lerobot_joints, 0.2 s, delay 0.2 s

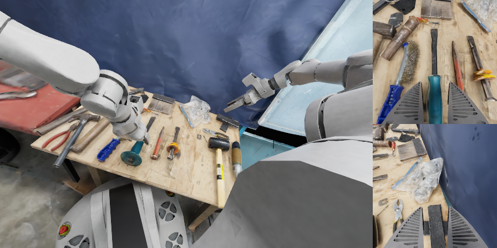R joints 54 -78 -159 -54 64 -3 60, 358 -603 114, 41 30 -86, 59 -81 0, 59. L joints -37 18 128 -117 -147 7 41, 282 -95 55, 27 -28 -92, -55 -83 9, 63. Base. Head -27 47. Camera -114 -3 577, 58 -44 -68, -40 -89 23
{"right_j1.pos": 54.2, "right_j2.pos": -78.4, "right_j3.pos": -159.4, "right_j4.pos": -54.3, "right_j5.pos": 63.8, "right_j6.pos": -3.3, "right_j7.pos": 59.7, "right_grip.pos": 49, "left_j1.pos": -37.1, "left_j2.pos": 17.7, "left_j3.pos": 127.8, "left_j4.pos": -116.8, "left_j5.pos": -146.6, "left_j6.pos": 7.4, "left_j7.pos": 40.7, "left_grip.pos": 52, "forward.pos": 0.0, "left.pos": 0.0, "turn_left.pos": 0.0, "pan.pos": -27.4, "tilt.pos": 47.4}

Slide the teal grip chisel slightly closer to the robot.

{"right_j1.pos": 54.3, "right_j2.pos": -78.4, "right_j3.pos": -159.4, "right_j4.pos": -54.3, "right_j5.pos": 63.8, "right_j6.pos": -3.3, "right_j7.pos": 59.7, "right_grip.pos": 50, "left_j1.pos": -34.4, "left_j2.pos": 16.5, "left_j3.pos": 129.2, "left_j4.pos": -115.0, "left_j5.pos": -144.6, "left_j6.pos": 6.0, "left_j7.pos": 40.0, "left_grip.pos": 53, "forward.pos": -0.1, "left.pos": -0.1, "turn_left.pos": 0.0, "pan.pos": -27.4, "tilt.pos": 47.3}
